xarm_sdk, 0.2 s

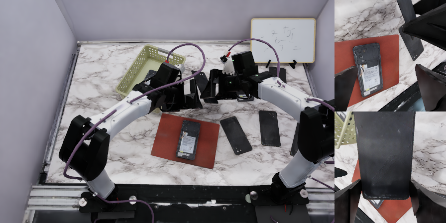R 362 -90 128, 41 58 -70, 22 -81 -54, 75. L 305 4 148, 37 -60 -71, -23 -80 55, 92. Camera -155 76 940, 49 0 -87, -3 -100 -2
right.set_servo_cartesian([362.2, -90.3, 127.6, -142.3, -27.6, -4.5])
right.set_gripper_position(693)
left.set_servo_cartesian([305.1, 3.6, 147.6, 142.4, -25.6, 2.4])
left.set_gripper_position(845)

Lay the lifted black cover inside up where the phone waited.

right.set_servo_cartesian([374.9, -102.3, 99.7, -155.2, -30.3, 4.4])
right.set_gripper_position(565)
left.set_servo_cartesian([274.1, 9.5, 101.2, 155.6, -25.6, -2.1])
left.set_gripper_position(850)
